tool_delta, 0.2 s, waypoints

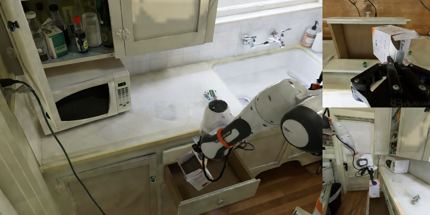R 191 1030 819, -3 99 16, -95 2 -32, 4. Camera 1075, 0 68 74, 100 0 0

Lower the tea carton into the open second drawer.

R480500519501496500496
